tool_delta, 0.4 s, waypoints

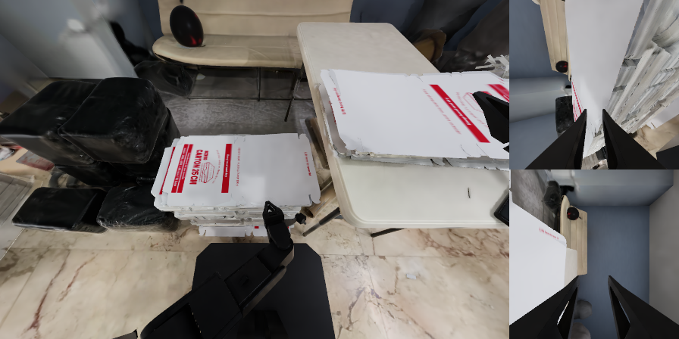R 364 140 228, -41 0 91, 0 -100 0, 43. L 56 601 187, -20 41 89, 16 91 -38, 23. Base. Camera 408, 1 87 50, 100 -1 0

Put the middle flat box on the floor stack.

R500500500500500500501 L496510479500501500501 B500500500
